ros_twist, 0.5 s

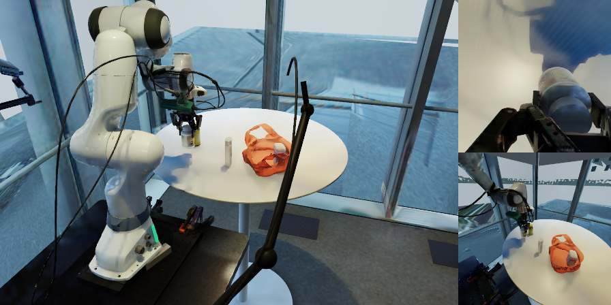R 558 81 103, 0 0 -100, 2 100 0, 56. Camera -706 -585 782, 82 31 -48, 35 -94 -1

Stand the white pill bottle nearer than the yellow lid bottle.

twist: {linear: {x: 0.036, y: 0.028, z: -0.035}, angular: {x: 0.00, y: 0.00, z: 0.00}}
gripper: {position: 0.017}
